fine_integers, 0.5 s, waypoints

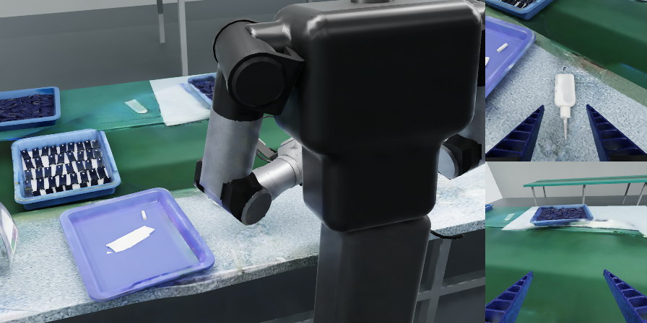R 541 -212 139, 95 15 -27, 15 -99 -3, 103. L 329 119 64, 65 44 -62, 56 -83 0, 65. Camera -875 506 888, 82 -26 -50, -30 -95 0
54129,-21217,13855,-24158,-1540,-18246,10340,32874,11948,6434,-25088,-7714,-12062,6471

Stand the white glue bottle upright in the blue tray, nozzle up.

54129,-21217,13855,-24158,-1540,-18246,10340,35290,13584,2137,-25036,-7806,-12041,6502
